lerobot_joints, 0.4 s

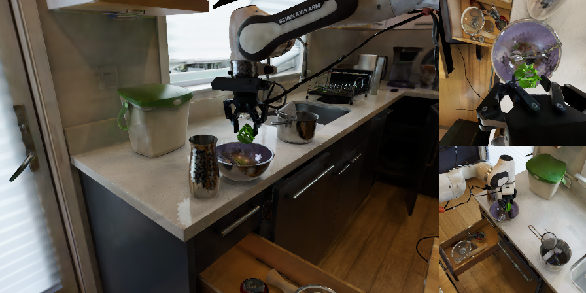R joints -14 23 18 -88 -9 108 84, 667 1 136, -3 -5 -100, 98 20 -4, 63. Camera 185 669 403, 62 -70 -36, -75 -66 0
{"j1.pos": -13.5, "j2.pos": 22.8, "j3.pos": 17.5, "j4.pos": -87.7, "j5.pos": -9.3, "j6.pos": 107.9, "j7.pos": 83.6, "grip.pos": 71}

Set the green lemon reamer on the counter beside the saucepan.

{"j1.pos": -14.0, "j2.pos": 24.0, "j3.pos": 16.3, "j4.pos": -85.9, "j5.pos": -9.4, "j6.pos": 107.4, "j7.pos": 82.0, "grip.pos": 25}
